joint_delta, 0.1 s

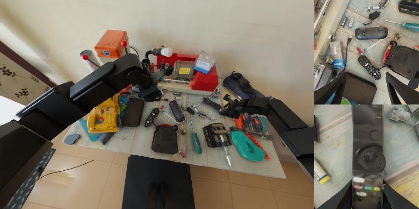R joints -14 45 15 -62 -22 58 35, 497 -401 17, 26 34 -91, 79 -61 0, 40. L joints 43 -27 -55 110 56 -9 -85, 477 27 234, 12 -40 -91, -96 -29 0, 66. Torso joints 20. Base. Camera 216 25 594, 49 -1 -87, 0 -100 1

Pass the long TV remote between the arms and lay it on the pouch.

R501502499498499500500491 L500500500500500500500501 B500500500
